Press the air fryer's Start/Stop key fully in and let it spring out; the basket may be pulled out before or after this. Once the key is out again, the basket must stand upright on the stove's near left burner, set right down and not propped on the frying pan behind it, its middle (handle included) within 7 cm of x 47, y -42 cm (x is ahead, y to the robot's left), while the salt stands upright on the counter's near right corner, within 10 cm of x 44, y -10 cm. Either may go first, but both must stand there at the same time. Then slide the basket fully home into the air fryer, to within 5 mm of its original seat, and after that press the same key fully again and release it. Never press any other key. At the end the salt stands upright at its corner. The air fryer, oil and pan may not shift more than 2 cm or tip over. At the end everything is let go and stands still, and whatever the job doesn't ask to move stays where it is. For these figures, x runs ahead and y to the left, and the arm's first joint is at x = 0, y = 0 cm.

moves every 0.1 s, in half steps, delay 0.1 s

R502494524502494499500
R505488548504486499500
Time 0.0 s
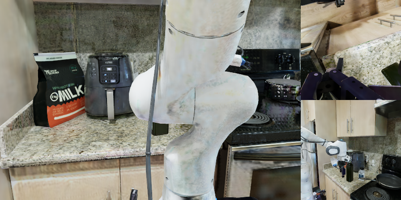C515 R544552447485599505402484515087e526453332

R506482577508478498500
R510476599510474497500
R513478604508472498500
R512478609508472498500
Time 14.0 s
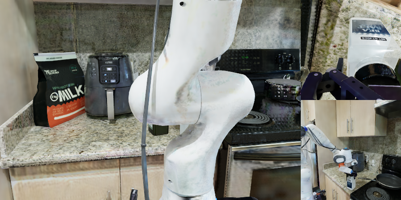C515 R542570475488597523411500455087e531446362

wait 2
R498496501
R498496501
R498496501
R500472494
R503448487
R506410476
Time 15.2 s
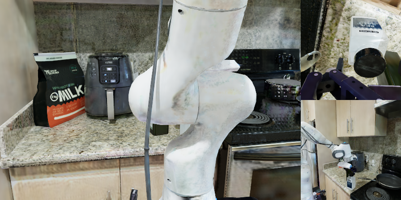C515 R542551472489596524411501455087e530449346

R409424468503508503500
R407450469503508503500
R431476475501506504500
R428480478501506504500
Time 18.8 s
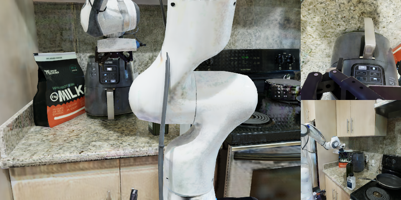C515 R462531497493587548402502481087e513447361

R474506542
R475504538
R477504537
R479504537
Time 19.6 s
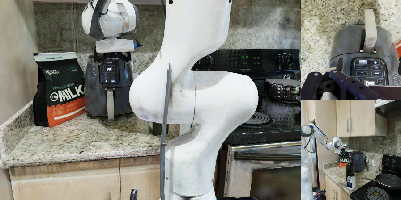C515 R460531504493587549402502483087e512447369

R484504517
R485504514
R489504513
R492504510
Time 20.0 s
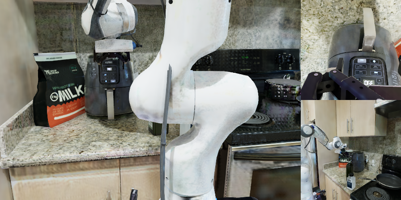C515 R458531505492587549401501483087e512447370

R496502507
hold
hold
hold
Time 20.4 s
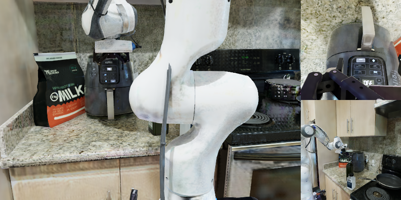C515 R458532506491587548401500483087e512447372

R501498496
R501500496
R503500497
R503500497
R503500497
R503500497
R503500497
R503518510502500499460
R502536522502502499460
R499558535500502500460
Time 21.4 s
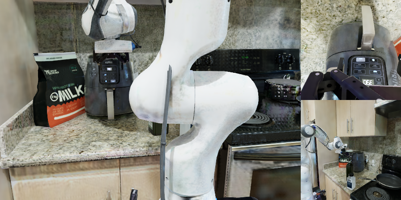C515 R458533507492586550401501483074e513447374

R495574545499502502460
R491580552497502503460
R487576553497500505460
R486556547497500505460
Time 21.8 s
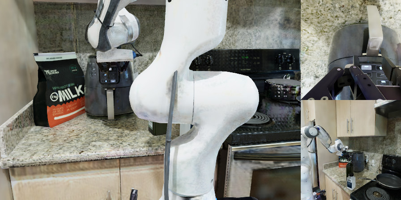C515 R459543512494586550401502485032e513448382

R482538548497500505467
R484522548499500502477
R486512541499500502488
R487508538
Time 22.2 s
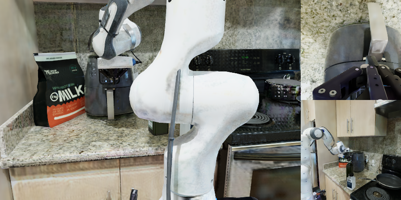C515 R457547517492586550401500484000e514450390

R491508537
R496508530
R497508528
R497508528
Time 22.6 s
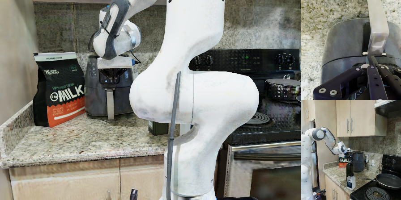C515 R456547520491586550401499484000e515451393

R498508523
R498508523
R498510525
R497510521
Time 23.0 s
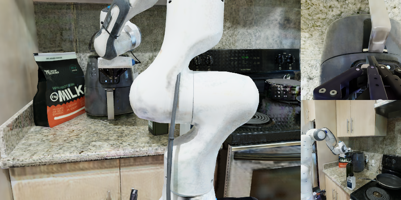C515 R456547523491586551401499484000e515452395

R498510517
R499510513495502497500
R501508510495502497500
R501508510
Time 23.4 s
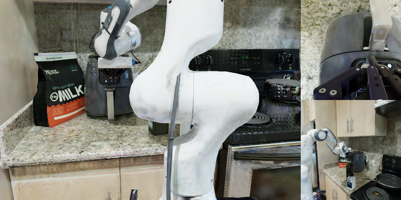C515 R456547524491586550401499484000e515452397

R499508511
R499506511
R497504511
R497500511
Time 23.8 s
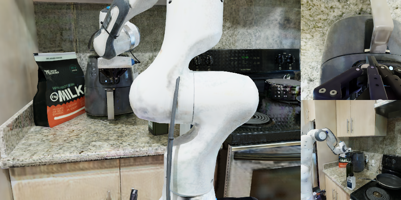C515 R456549524493587548401500485000e515453397

R497498511
R497498511
R497498511
R497498511
R497496511
R499496490
R501496471
R496500455498500501540
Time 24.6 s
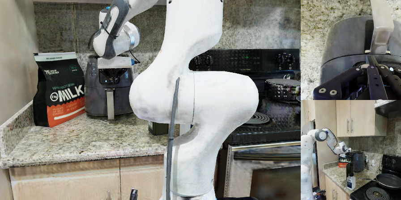C515 R456549524493587548401500485000e515453397

R494502439494500502540
R484506440487500499540
R479508444483500498540
R484512457478498495540
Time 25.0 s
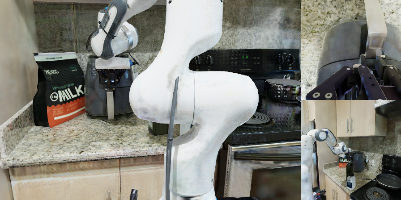C515 R454551520493589545401499486031e514453398

R486516471476496494530
R490524486476494494520
R489534497474494496510
R490550503479494499500
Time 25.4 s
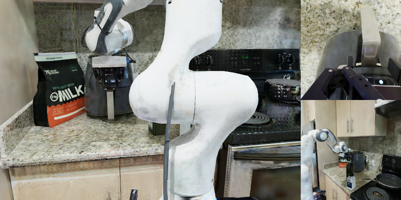C515 R453552519496593537401501488061e514454400

R490556503484494500500
R489550499488492501500
R493542498492492500484
R496532499496492499484
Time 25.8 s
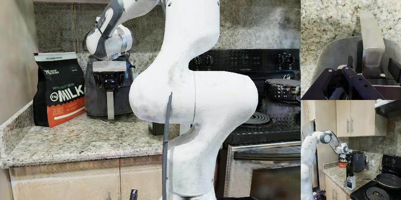C515 R452561521495595530401499488060e514458407

R498524501499492498487
R499518498499492498500
R498514499501494498500
R497508497502494499500
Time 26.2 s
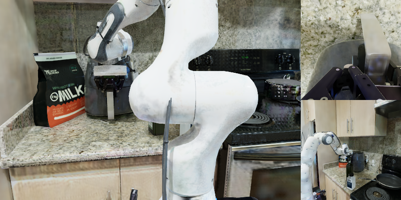C515 R452566522496596528401499487045e514460411

R496504499
R495500503
R494500508
R495498505
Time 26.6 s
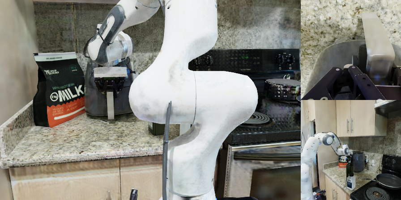C515 R452567523496596527401500487045e514461412

R495496505
R497492505
R497490505
R497490505
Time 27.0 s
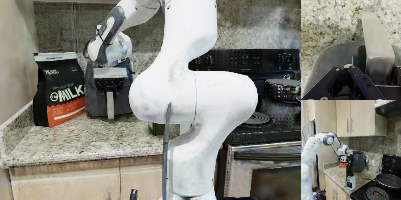C515 R452568523496596527401500486045e513461413

R497490505
R497490505
R497490505
R497490505
R497490505
R499492504
R501492502
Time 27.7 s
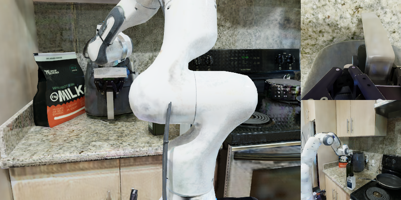C515 R451567524495596528401500485045e513461413

R502494501
R502494501
R502494501
R502494501
R502494501
R502494501
R502494501
R502494501
R502494501
R502494501500502500460
R502494501500502500460
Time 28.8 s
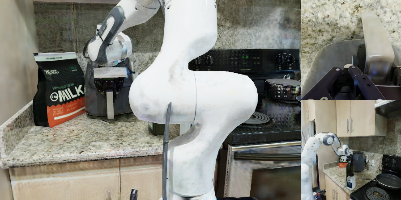C515 R451567524495596528401500484043e513461413

R504494501500502500460
R502496499500502500467
R501496498500502500469
R501496498500502500469
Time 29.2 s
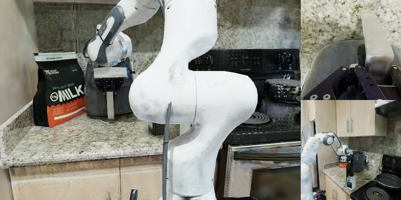C515 R451567524495596528401500484031e513461413

R501496498500502500469
R501496498
R501496498
R501496498
R501496498
R503488495
R502480491498502501490
R502476485
R503474479
R503474472
R505474464
R507474455
R507474447
R509474440
R510474435498500499490
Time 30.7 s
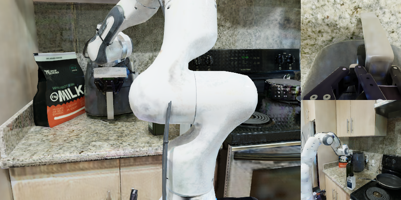C515 R451567522495596528401499485031e513461411

R513474432
R513476432
R513476432
R515478432
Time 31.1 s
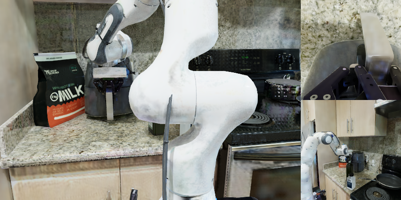C515 R451567519495596528401499485030e513459409

R515478432
R515478430
R515478430
R515478430
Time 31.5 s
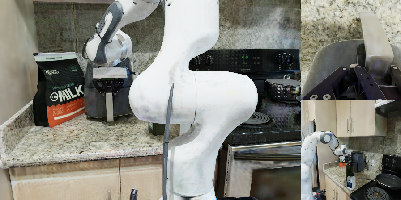C515 R452566515494596528401499485030e513457406

R515480430
R515480430
R515482432
R515482432
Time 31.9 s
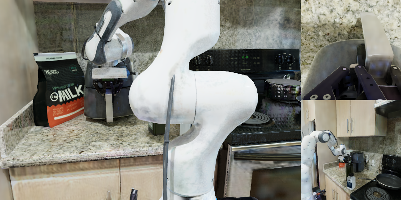C515 R452566511494596528401499485030e513455403

R515482432
R518484433
R519484433
R520484435
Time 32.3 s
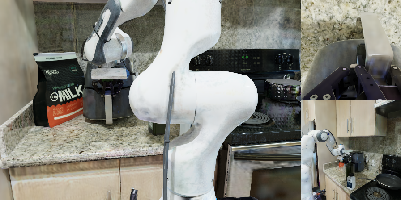C515 R452566506494596528401498484030e513454399

R522486434
R522486434
R522486434
R522486434
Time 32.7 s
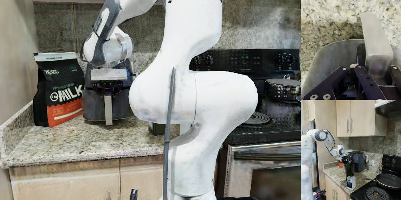C515 R453566503494596528401498484030e513452396

R522486434
R522486434
R524486434
R524486436
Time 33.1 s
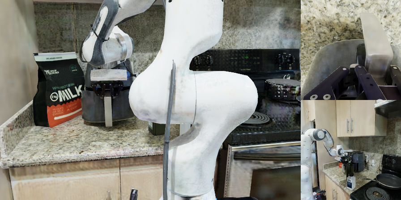C515 R453566498494596527401498484030e513451392

R524488436
R524488436
R524488436
R524488436
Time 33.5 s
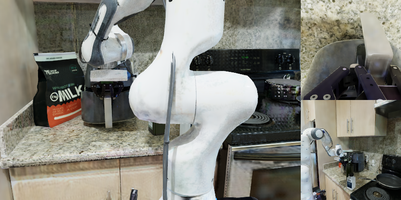C515 R454566494493596527401498484030e512450388

R524488436
R524486436
R524486434503502495490
R522484434
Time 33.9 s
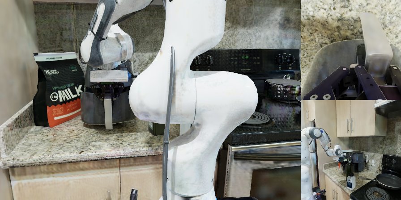C515 R455566491493596527401498484030e512449385

R521482432
R521482432
R524480427
R525480423
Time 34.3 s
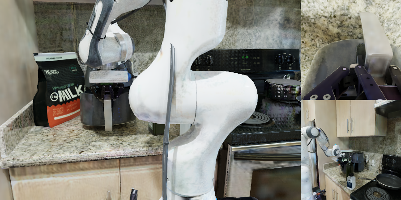C515 R455566485494596528401498483030e512448379

R527480421
R529480422
R528472433505504497490
R527464454508504498490
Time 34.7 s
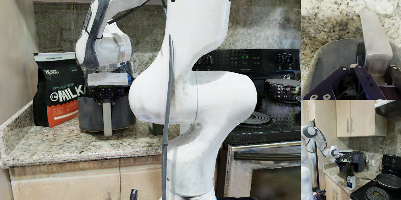C515 R456568477494597525401498483030e511447373

R526460464510504497490
R525460471510502497490
R523462471510502497490
R521464470508502500490
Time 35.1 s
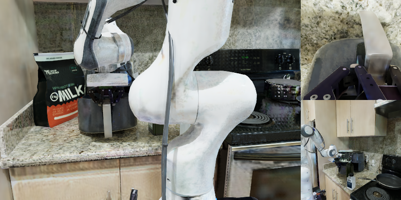C515 R457567472495596526401499483030e512447368

R521464470508504500490
R521464470508504500490
R521464476508502498490
R520466482508502498490
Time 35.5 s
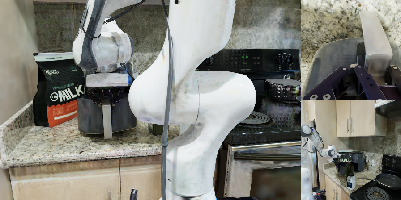C515 R457567469494596526401499484030e512446364

R519466487508502498490
R518468491508504500490
R518468491506504500490
R516468492506504500490
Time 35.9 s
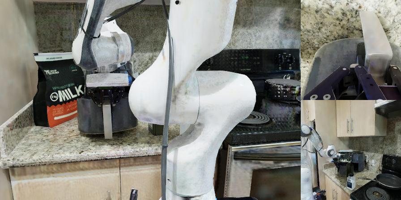C515 R458566468495596526401499484030e512447363

R515468494508502498490
R512470497508500498490
R506474498506500498490
R502482499
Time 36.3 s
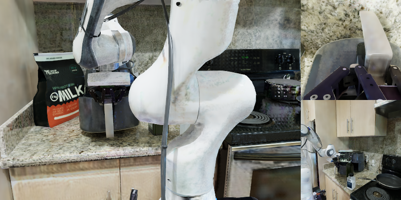C515 R460564467495596528401499485030e513447359

R500492500
hold
R496504501
R496506501
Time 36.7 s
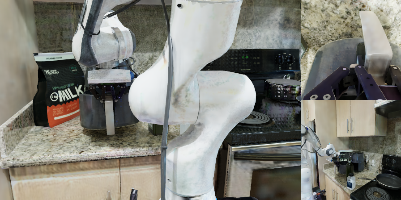C515 R460562467495595530401500485030e513447356

R497506503
R495504503
R495504503
R495504505
R497504505
R497502505
R498500507
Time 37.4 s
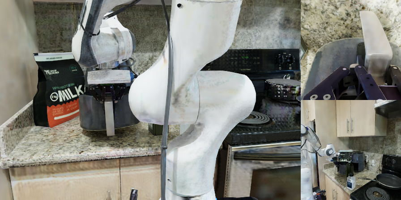C515 R460563466496596529401500484030e513447356

R498498507
R498496507
R500498506
hold
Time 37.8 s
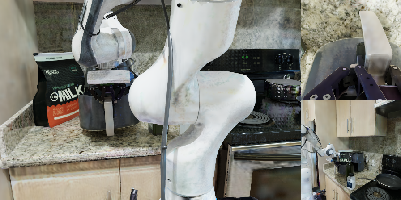C515 R460562467495596529401500485030e513447357

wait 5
R499482498
R499462496
R500428492
R503398487
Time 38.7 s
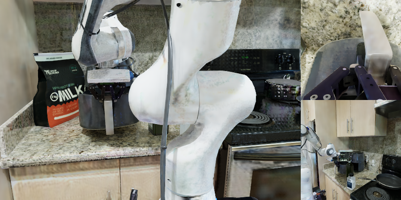C515 R459561468495596529401499484030e513447356

R505368480502502501490
R506348476
R507340471
R508338469
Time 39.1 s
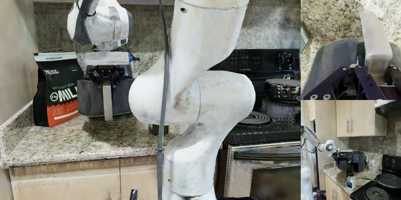C515 R459542467495595530401499485030e515449347

R508342469501500504490
R509344471
R510346475499502504490
R508344477
